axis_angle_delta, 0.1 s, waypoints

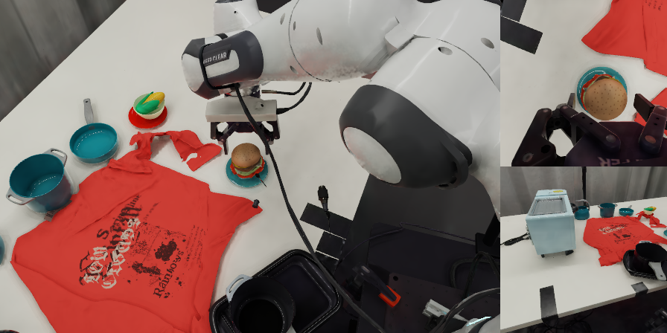R 502 -326 70, -14 25 -96, 97 20 -9, 88. Camera 341 237 847, 15 -56 -82, -96 -27 0

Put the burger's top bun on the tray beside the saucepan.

position: 0.5 -0.6 -0.8; rotation: -0.85 -0.47 -0.24 0.9; gripper: 8.9
